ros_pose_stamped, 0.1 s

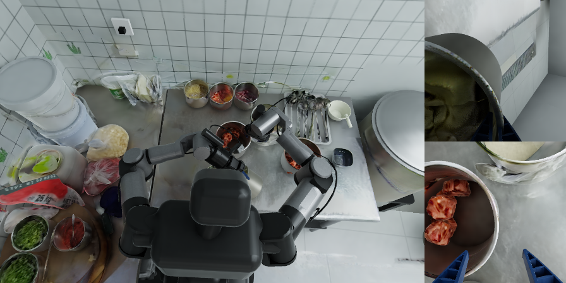R 498 -194 208, 25 7 -97, -32 -94 -15, 55. L 268 -154 256, -22 -74 -64, -20 -60 77, 5. Camera -102 -18 1311, 46 2 -89, 5 -100 0
right_pose: {position: {x: 0.4975, y: -0.1944, z: 0.2077}, orientation: {x: -0.977, y: 0.170, z: -0.119, w: 0.056}}
right_gripper: {position: 0.0546}
left_pose: {position: {x: 0.2678, y: -0.1543, z: 0.2558}, orientation: {x: 0.894, y: -0.141, z: -0.059, w: 0.422}}
left_gripper: {position: 0.0048}

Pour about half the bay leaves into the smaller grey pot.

right_pose: {position: {x: 0.4975, y: -0.1944, z: 0.2077}, orientation: {x: -0.977, y: 0.169, z: -0.119, w: 0.055}}
right_gripper: {position: 0.0549}
left_pose: {position: {x: 0.2673, y: -0.1551, z: 0.2589}, orientation: {x: 0.892, y: -0.142, z: -0.058, w: 0.425}}
left_gripper: {position: 0.0000}
